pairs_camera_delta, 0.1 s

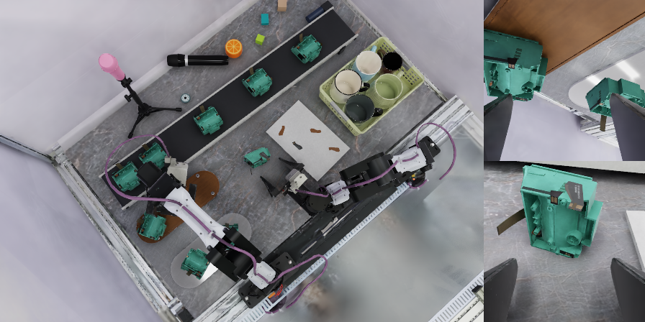R 98 27 1385, -71 -69 14, 70 -71 11, 83. L -213 159 1287, -9 25 96, 99 12 6, 82. Camera 1402, 0 -19 -98

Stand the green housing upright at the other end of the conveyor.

R: grip=+1 | L: position x=-26 y=+11 z=-10 rotation rx=-1.7 ry=-0.3 rz=+6.8 grip=+1
